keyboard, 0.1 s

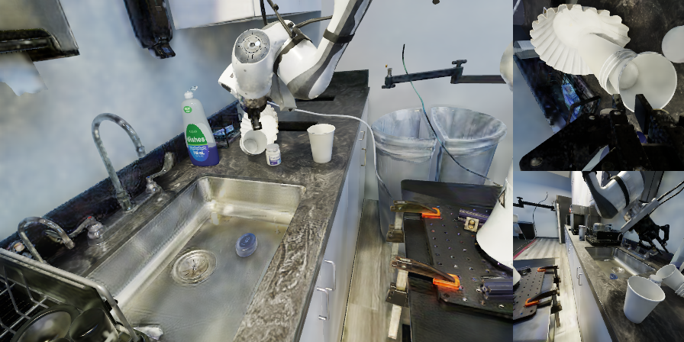R -44 255 830, -9 65 75, 8 76 -64, 18. Camera 569, -6 46 88, 99 14 0

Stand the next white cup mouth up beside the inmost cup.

> x1
